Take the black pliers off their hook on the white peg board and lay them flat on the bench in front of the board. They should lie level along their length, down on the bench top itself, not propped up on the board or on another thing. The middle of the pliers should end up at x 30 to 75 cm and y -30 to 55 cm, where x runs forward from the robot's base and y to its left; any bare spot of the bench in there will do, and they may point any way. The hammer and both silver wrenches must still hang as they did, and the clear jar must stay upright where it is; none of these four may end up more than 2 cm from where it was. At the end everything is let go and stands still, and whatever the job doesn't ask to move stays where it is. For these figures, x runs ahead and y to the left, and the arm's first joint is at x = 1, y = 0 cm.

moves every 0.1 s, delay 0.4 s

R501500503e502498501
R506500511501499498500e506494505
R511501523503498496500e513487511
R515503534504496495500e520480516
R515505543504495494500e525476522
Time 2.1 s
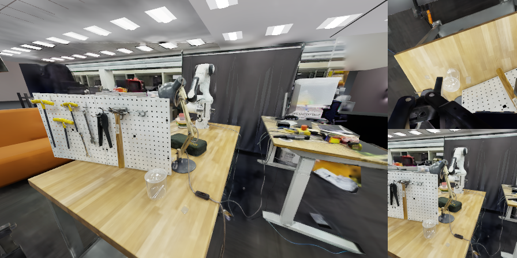C518 R394493320517598505429509570087e346440203

R515506552505494493500e528474529
R511509560507492492500e530474535
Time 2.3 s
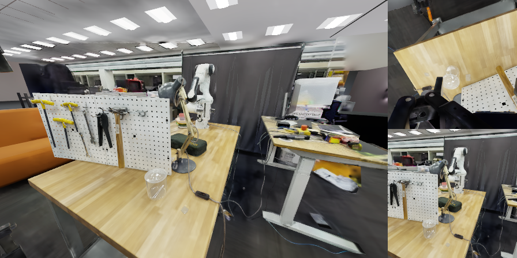C518 R395493323519598507428509569087e347438204

R506512565508490493500e530476538
R497517567508488494500e529479542
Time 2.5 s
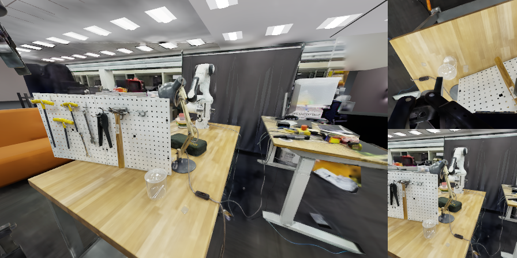C518 R398494331522597511426510567087e351434208

R489520568508487495500e527482547
R481524565509486497500e525486548
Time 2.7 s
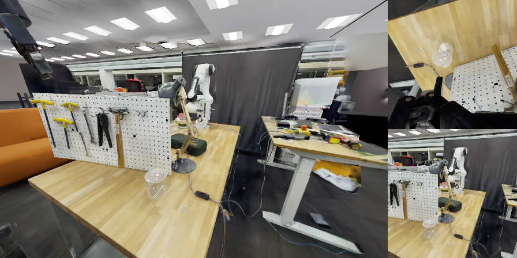C518 R401495342527595516423511563087e356429214

R474526559509485498500e521491547
R469528551508485499500e517495546
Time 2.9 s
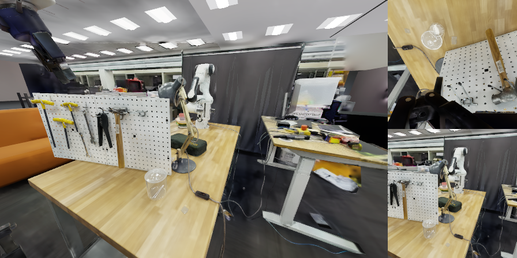C518 R401498356530592524419512557087e362424223

R466529544506487501500e513498545
R467527536505488502500e510500540
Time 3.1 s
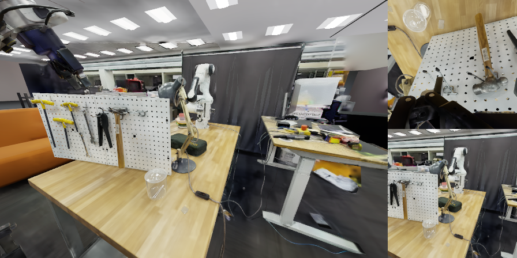C518 R398503370530590533413511549087e367421233

R471522527504490502500e507502532
R477516517503492501500e505502522
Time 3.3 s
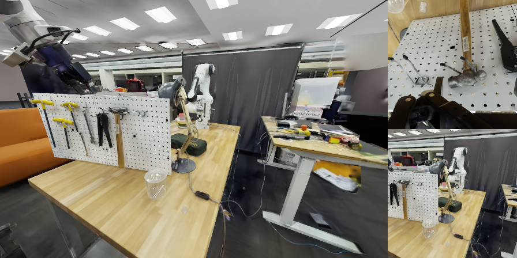C518 R391509382526587542408509539087e371419242

R486509509502496501500e503502512
R496502504e501501505
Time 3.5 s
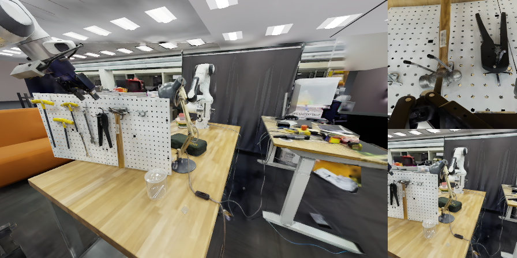C518 R384515390521586547405507530087e373419251

hold
hold
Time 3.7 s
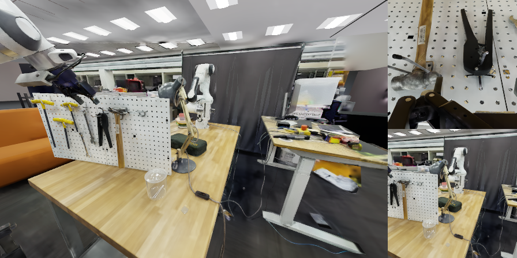C518 R378520395516585551403505523087e375419257

hold
hold
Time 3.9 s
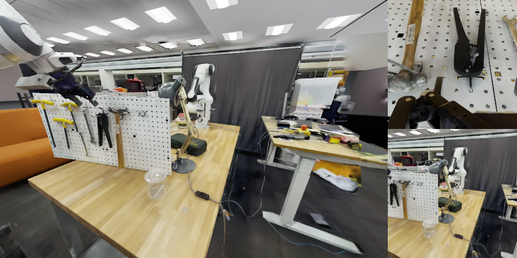C518 R375521397515584552402504521087e375420260

R503513508500500500479
R505526515500500500479
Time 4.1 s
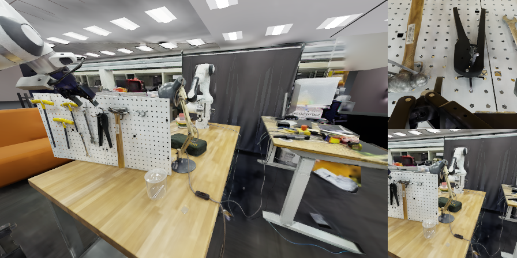C518 R375521397515584552402504521087e375420260

R505532519500500500482
R503517512500500500491
R502508508
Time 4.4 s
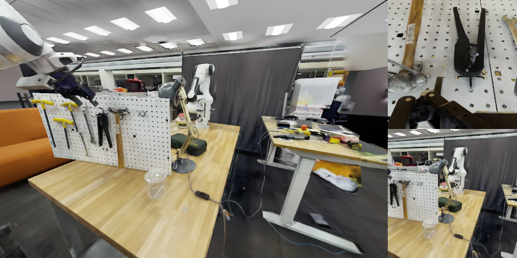C518 R376522397515584552402504521086e375420261

R502510507
R502517509
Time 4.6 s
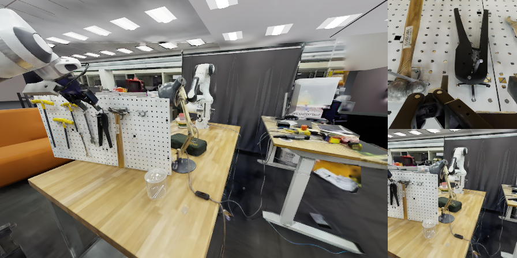C518 R377528400515584552402504521070e376421266

R503514510
R502508507
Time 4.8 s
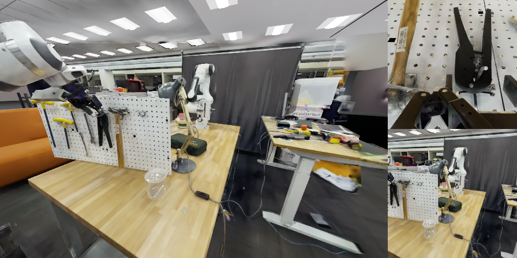C518 R377531402515584552402504521066e378422271

R501506505
R501507505
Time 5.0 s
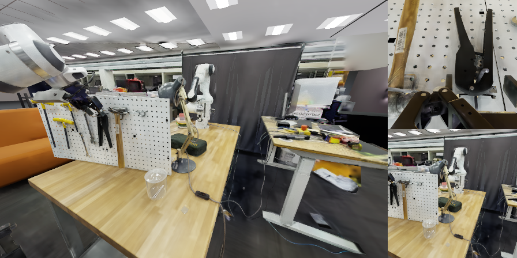C518 R378534404515584552402504521066e378423274

R501507505
R501506505
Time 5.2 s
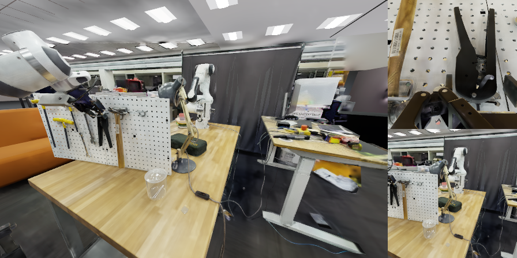C518 R378536405515584552402504521066e379424277

R500504503
R501503502501500500460
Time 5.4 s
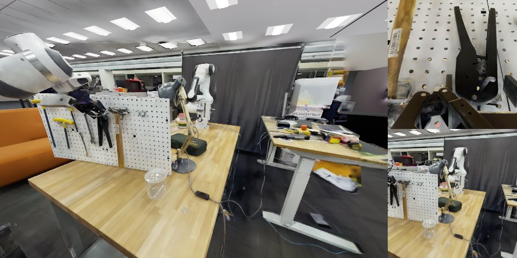C518 R378538406515584552402504521066e379425278

R501503502501500500460
R501503502500500500460
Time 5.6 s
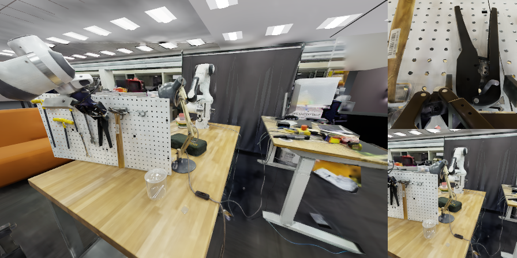C518 R379539407515584552402504521066e380425280

R501502501500500500460
R501501500500500500460
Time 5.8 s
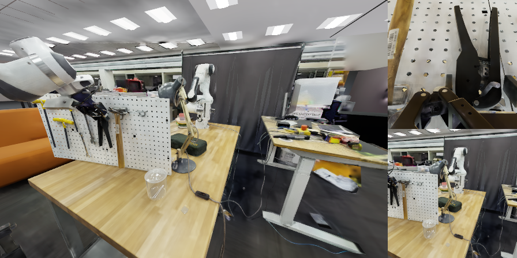C518 R379540408515584552402504521064e380425281

R500501500500500500460
R499497496500501500460
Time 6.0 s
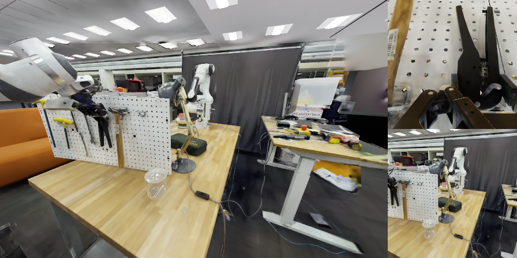C518 R379540408515584553402504521052e380426281

R497494492500502500490
R496493487
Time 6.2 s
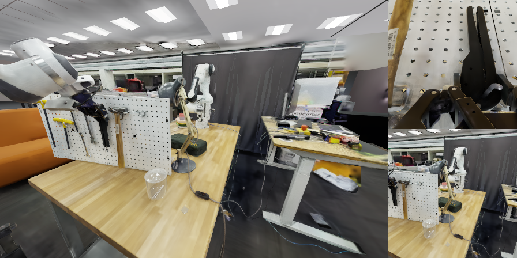C518 R379540408515584553402504521049e380426281

R495493485
R495494483497501501490
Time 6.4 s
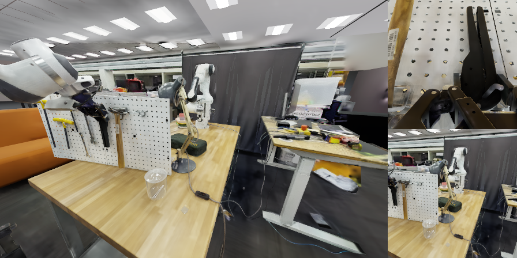C518 R379540408515584553402504521049e380426281

R495494482494500501490
R494492482492500501490
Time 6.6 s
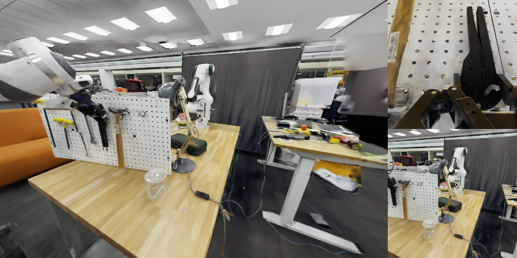C518 R378539406515584552403504522049e380425279

R495492482492500502490
R496493481492500502490
